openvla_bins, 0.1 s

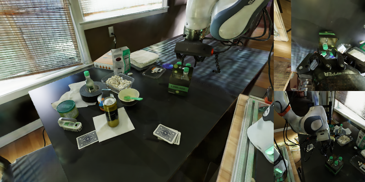R 263 -138 706, 17 56 81, -92 -21 34, 58. Camera 526, -4 -80 -60

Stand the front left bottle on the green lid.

128 130 131 128 128 128 166
